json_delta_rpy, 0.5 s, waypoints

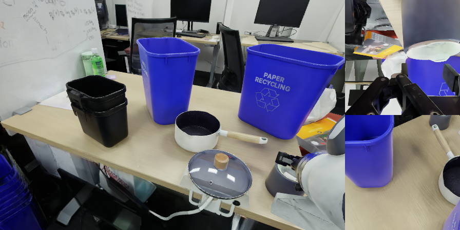R 303 57 110, 27 -77 -58, 94 33 0, 54. Camera 265 527 459, 65 -54 -54, -62 -78 3

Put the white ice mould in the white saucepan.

{"arm": {"position": {"x": 13.6, "y": -0.7, "z": 0.6}, "rotation": {"roll": -4.9, "pitch": -2.0, "yaw": 2.8}, "grip": 0.93}}
